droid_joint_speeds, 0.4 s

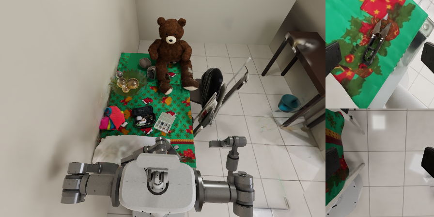R joints 120 -70 -83 -115 21 130 1, 399 -439 94, 27 -3 -96, 0 -100 3, 94. L joints -105 -116 161 -98 -11 102 -27, 316 -122 94, 4 -42 -91, -79 -57 23, 93. Camera -150 -16 1395, 57 2 -82, 5 -100 2

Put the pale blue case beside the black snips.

[0.00, 0.00, 0.00, 0.00, 0.00, 0.00, 0.00, 0.00, -0.31, 0.02, -0.49, 0.43, 0.21, -0.02, -0.42, 0.00]
